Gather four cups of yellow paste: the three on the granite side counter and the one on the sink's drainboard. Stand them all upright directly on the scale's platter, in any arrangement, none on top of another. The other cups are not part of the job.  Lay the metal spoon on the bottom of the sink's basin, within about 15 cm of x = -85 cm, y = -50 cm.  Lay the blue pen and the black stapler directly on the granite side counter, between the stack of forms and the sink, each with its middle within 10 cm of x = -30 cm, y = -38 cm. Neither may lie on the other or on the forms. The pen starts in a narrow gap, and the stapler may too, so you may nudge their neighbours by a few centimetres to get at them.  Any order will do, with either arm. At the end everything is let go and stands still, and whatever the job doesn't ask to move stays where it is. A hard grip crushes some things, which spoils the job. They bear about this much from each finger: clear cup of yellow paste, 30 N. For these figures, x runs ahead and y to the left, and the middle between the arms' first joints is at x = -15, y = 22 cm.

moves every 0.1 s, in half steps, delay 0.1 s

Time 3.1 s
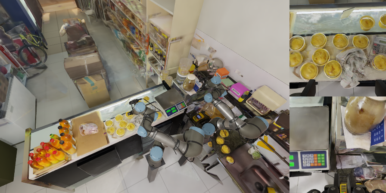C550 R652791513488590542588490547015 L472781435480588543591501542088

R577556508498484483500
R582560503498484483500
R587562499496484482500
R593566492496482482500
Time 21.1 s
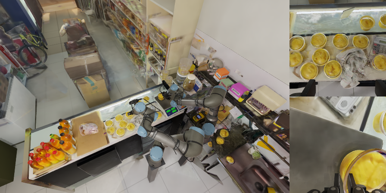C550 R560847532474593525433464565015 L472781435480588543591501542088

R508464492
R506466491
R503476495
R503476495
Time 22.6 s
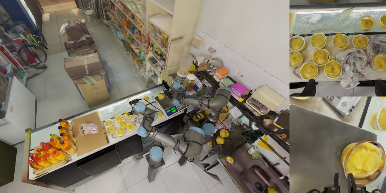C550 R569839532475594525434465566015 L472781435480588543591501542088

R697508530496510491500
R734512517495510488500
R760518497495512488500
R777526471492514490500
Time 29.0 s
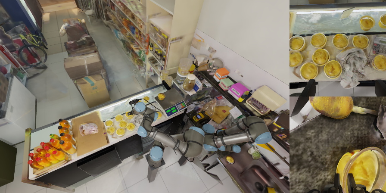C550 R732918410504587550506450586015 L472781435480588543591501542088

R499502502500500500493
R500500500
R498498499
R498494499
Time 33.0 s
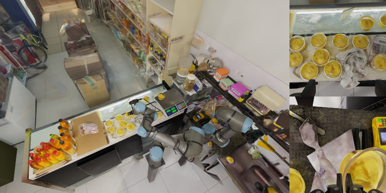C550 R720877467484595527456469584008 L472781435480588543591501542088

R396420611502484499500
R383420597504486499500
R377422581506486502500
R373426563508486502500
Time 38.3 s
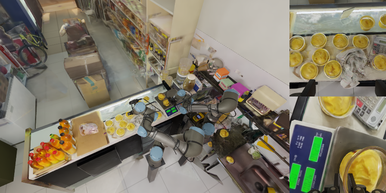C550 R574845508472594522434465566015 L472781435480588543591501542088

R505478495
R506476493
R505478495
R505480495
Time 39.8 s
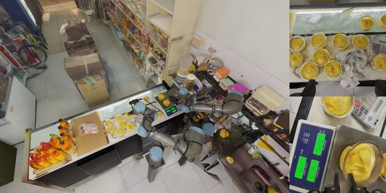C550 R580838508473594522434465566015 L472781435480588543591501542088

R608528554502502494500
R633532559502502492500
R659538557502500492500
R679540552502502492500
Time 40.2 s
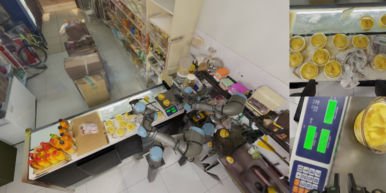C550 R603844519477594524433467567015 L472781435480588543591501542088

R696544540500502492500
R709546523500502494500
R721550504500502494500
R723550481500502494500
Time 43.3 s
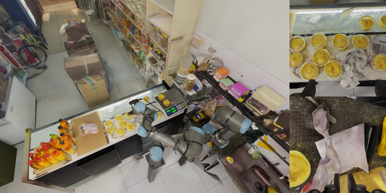C550 R732882455493594534450467580015 L472781435480588543591501542088

R583568431512554518500
R576578417514556516500
R564582409515554514500
R551580410515550512500
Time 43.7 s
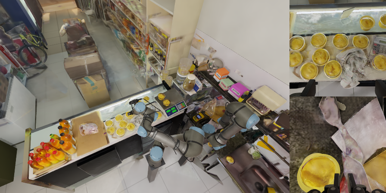C550 R746895441497590543483457589015 L472781435480588543591501542088

R537572417514542510500
R523558432511534507500
R510536455507522504500
R505516481504510501500
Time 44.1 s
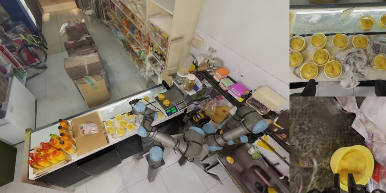C550 R751906428503587550506450587015 L472781435480588543591501542088

R501504496
hold
hold
hold
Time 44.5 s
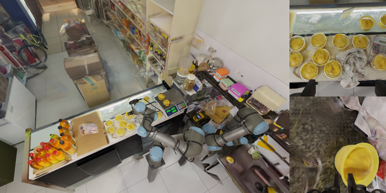C550 R751907427504586550507450586015 L472781435480588543591501542088

R501508504
R502514509
R501520511
R501518511
R501520511
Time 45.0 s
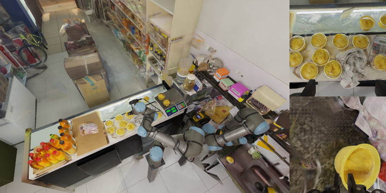C550 R751910429504586550506450586015 L472781435480588543591501542088

R503518511
R503520511
R503520511
R501520511
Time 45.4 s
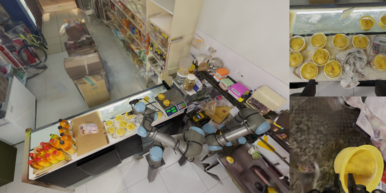C550 R751913431504586550506450586015 L472781435480588543591501542088

R501520511
R502514509
R502512507
R501506504
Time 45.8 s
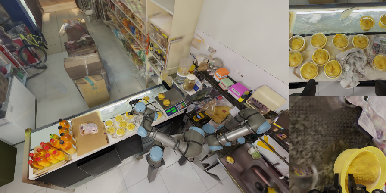C550 R752916433504586550506450586015 L472781435480588543591501542088

R501506502
R502502501500500500492
R500502500500500500492
R500500500500500500493
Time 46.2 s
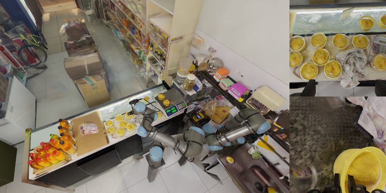C550 R752916433504586550506450586009 L472781435480588543591501542088

hold
R500496500
R500494500
R502486501
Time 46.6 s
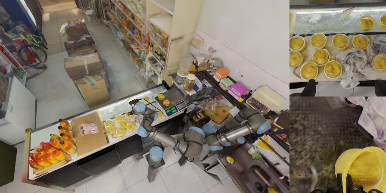C550 R752916433504586550506450586009 L472781435480588543591501542088

R500482500
R500474500
R500472500
R502468501
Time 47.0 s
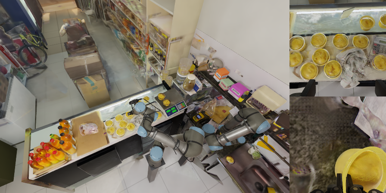C550 R752912433504586550507450586008 L472781435480588543591501542088

R500468500
R500480500
R500490500
hold
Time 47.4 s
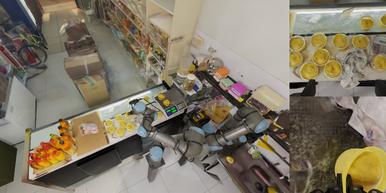C550 R752908433504586550506450586008 L472781435480588543591501542088

hold
R490492489498498501500
R463472467496494501500
R425452438493488502500
R396442426493484502500
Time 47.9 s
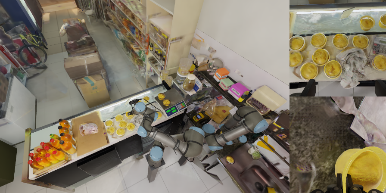C550 R746904428501587548504452587008 L472781435480588543591501542088

R390450431493482502500
R417466455496488501500
R458486478498494501500
R489496495
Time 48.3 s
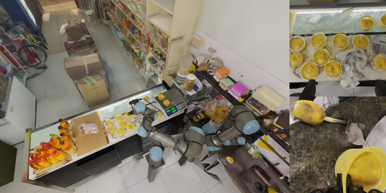C550 R730897419496589546498454589008 L472781435480588543591501542088

hold
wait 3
R503498503
R505494514500496500500
R506488531500494500500
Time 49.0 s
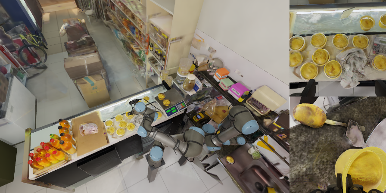C550 R730897419495589545497454589008 L472781435480588543591501542088

R508480548498490499500
R509474565498488499500
R506468578498484499500
R502462594498480499500
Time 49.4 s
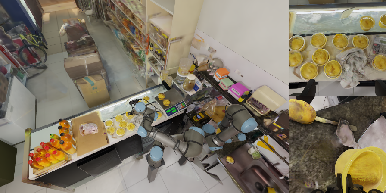C550 R732893430492589544490455589008 L472781435480588543591501542088

R492456606498478499500
R483450616498476499500
R469446622498476499500
R455442629498474499500
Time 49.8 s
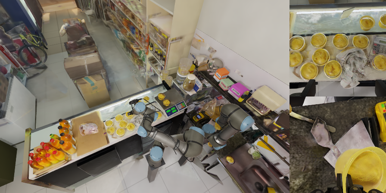C550 R729884450486590541477457587008 L472781435480588543591501542088

R436440630500474500500
R423438626502474501500
R406436618502474501500
R394434608502472501500
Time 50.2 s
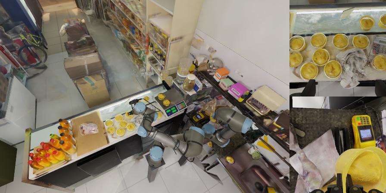C550 R716873473479590539463456582008 L472781435480588543591501542088

R381434596502472501500
R374434582504474501500
R370438567503474503500
R371440550503476503500
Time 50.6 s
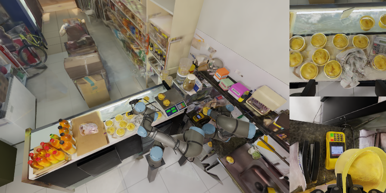C550 R693861489472589536450455574008 L472781435480588543591501542088

R375444535503476505500
R380448522503478505500
R392452510503480505500
R404458503503484505500
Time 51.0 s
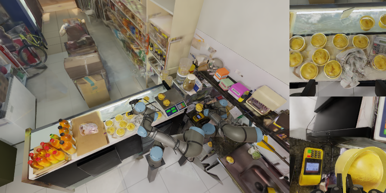C550 R671852494465588533441452565008 L472781435480588543591501542088

R420464497503486505500
R435472495501488504500
R452480493501490502500
R470488496
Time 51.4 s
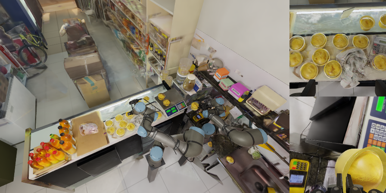C550 R658846493460586531437450559008 L472781435480588543591501542088

R488494499
hold
hold
hold
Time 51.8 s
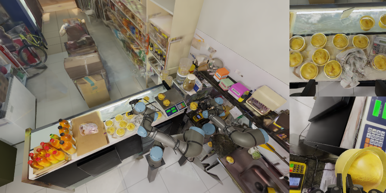C550 R657845493459586531437449559008 L472781435480588543591501542088

hold
R494496509
R477484537498500499500
R448466577497502497500
R414456618495502495500
R379456643495502495500
R343466659495504495500
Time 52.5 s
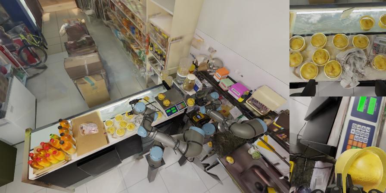C550 R643838511462588529436452560008 L472781435480588543591501542088

R312482659498504493500
R291500645498504493500
R285516622500504494500
R299526593
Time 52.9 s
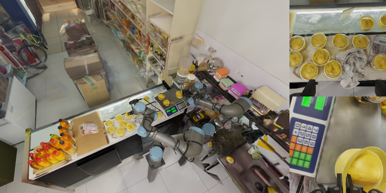C550 R607837538466590528436456563008 L472781435480588543591501542088

R334530563
R393524535
R453512514
R489504503
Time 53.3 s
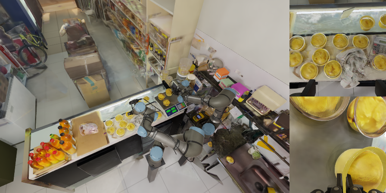C550 R584841547467590529436456563008 L472781435480588543591501542088

hold
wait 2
R500512500
R500522500
R500528500501502498500
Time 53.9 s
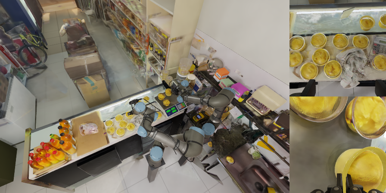C550 R584842547467590529436456563008 L472781435480588543591501542088

R499526502
R500520500
R500516500
R500510500
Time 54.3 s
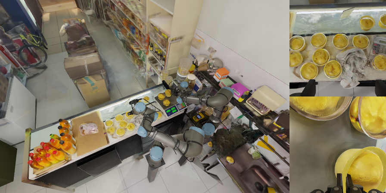C550 R584846547468590530436456564008 L472781435480588543591501542088

R500508500
R500504500498500499507
R501504498498500499507
R501502498498500499507
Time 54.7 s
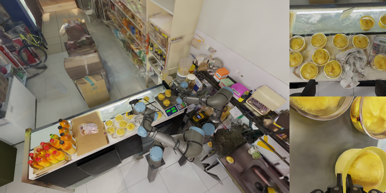C550 R584847547468590529436457564015 L472781435480588543591501542088

hold
R503494497
R505488495
R508476492
R511472490
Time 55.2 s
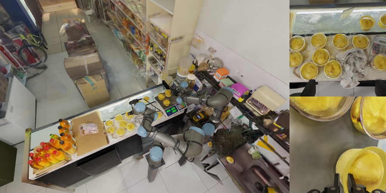C550 R585845546468590529436457564015 L472781435480588543591501542088

R508478494
R508478494
R508476494
R505478495
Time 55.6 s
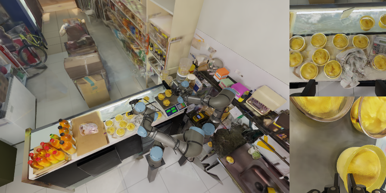C550 R586841545468590529436457564015 L472781435480588543591501542088

R505478495
R508476494
R508476494
R503486497
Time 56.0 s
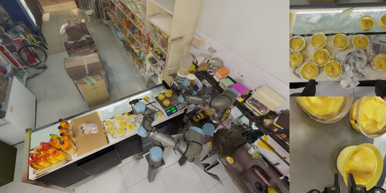C550 R588837544468590529436457564015 L472781435480588543591501542088

R500494500
R500496500
hold
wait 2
R500498500500500500540
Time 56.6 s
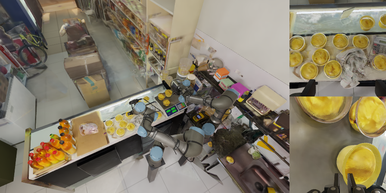C550 R588837543468590529436457564015 L472781435480588543591501542088

R500498500500500500540
R500498500500500500540
R500498500500500500540
R500500500500500500533
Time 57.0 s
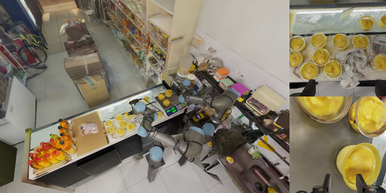C550 R588837543468590529436457564054 L472781435480588543591501542088

R500500500500500500520
R500500500500500500508
hold
hold
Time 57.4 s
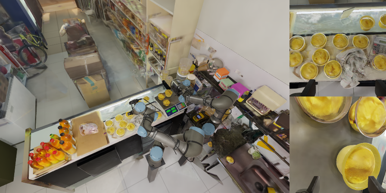C550 R588837544468590529436457564074 L472781435480588543591501542088

R551502497499502496500
R674508478498506483500
R818522434492512469500
R748518440494510476500
R754528403488510474500
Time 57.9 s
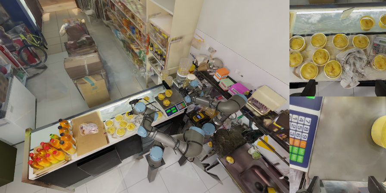C550 R629839535482595527435468569074 L472781435480588543591501542088

R738538378486508475500
R707534392489508480500
R608522430492504490500
R536510474
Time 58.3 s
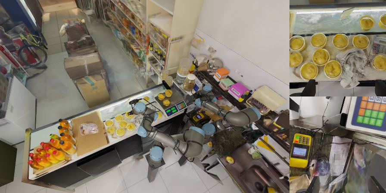C550 R660844519493597522435479573074 L472781435480588543591501542088

R529508479
hold
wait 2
R508518500499502498500
R532564504493508494500
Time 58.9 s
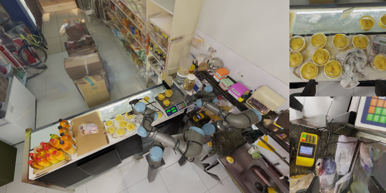C550 R664845517495598520435481573074 L472781435480588543591501542088

R566624499486514490500
R600680481480520488500
R623708450476522487500
R635714414473524486500
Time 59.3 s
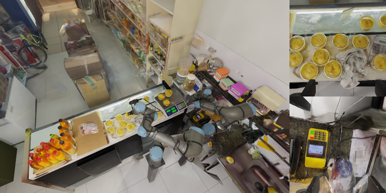C550 R679873514503599510443493582074 L472781435480588543591501542088

R631698384472524488500
R612666369474522489500
R583622377479516492500
R550572414485510496500
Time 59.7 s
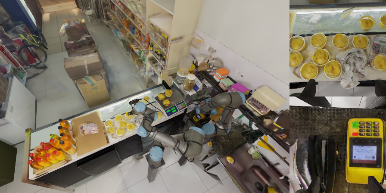C550 R700905492511599493454511588074 L472781435480588543591501542088

R521532460492504500500
R506508491
hold
hold
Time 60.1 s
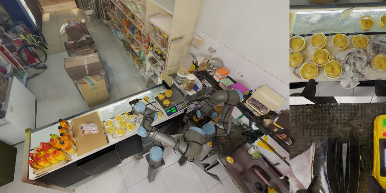C550 R703909487511599489456514589074 L472781435480588543591501542088

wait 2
R498512499500502500500
R499522498500504500500
R499530498
R499530498
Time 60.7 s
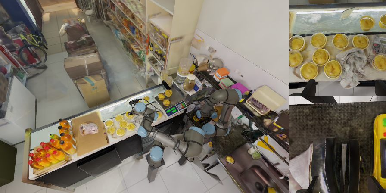C550 R703912487510599490457514589074 L472781435480588543591501542088

R501528496
R502524494
R502520492
R503518490
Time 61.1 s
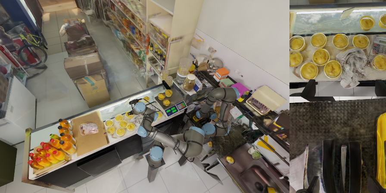C550 R703916487510599490458514589074 L472781435480588543591501542088

R502516492
R504516493
R502518494
R501520496
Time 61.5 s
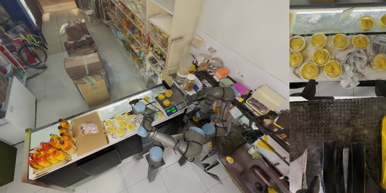C550 R703919486510599490458514589074 L472781435480588543591501542088

R501518498
R500516500
R500510500
R500506500
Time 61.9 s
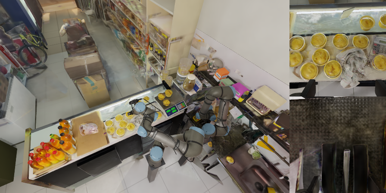C550 R703922486510599489458514589074 L472781435480588543591501542088

R500502500500500500460
R500502500500500500460
R500500500501500498460
R501500498500500500471
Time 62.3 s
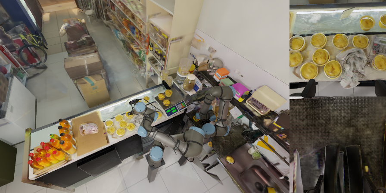C550 R703922486510599489458514589059 L472781435480588543591501542088

R500496500501500498471
R500496500500500500471
R498490499
R499490498
